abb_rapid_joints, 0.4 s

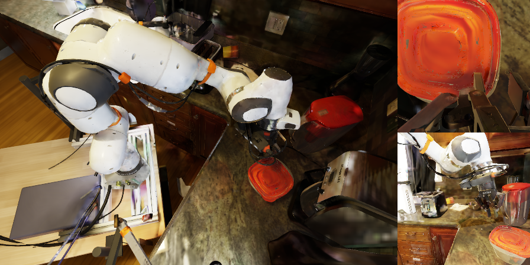R joints -9 -3 -1 -126 -16 131 -19, 543 -131 378, 9 -22 -97, -30 92 -23, 30. Camera 229 -403 1067, 11 51 -85, 98 -21 0
MoveAbsJ [-8.5,-2.9,-1.1,-126.2,-16.1,131.0,-18.6], vmax, fine, tool0;
g_MoveTo 29.9;

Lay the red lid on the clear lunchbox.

MoveAbsJ [-7.3,-7.2,-0.5,-123.9,-13.7,123.2,-20.1], vmax, fine, tool0;
g_MoveTo 30.0;
